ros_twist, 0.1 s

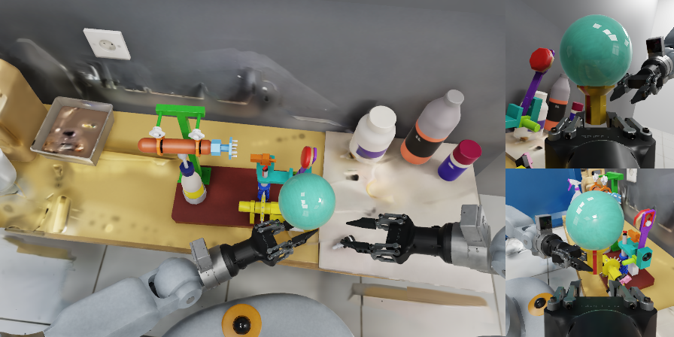R 285 -247 227, 44 74 -51, 81 -57 -13, 44. L 329 -183 195, 15 -98 11, -97 -13 22, 32. Camera 84 -4 991, 45 -10 -89, -23 -97 0

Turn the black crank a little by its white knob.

right_twist: {linear: {x: 0.069, y: -0.009, z: -0.047}, angular: {x: 0.00, y: -0.02, z: 0.11}}
right_gripper: {position: 0.043}
left_twist: {linear: {x: 0.065, y: 0.051, z: 0.029}, angular: {x: 0.07, y: -0.11, z: 0.18}}
left_gripper: {position: 0.000}
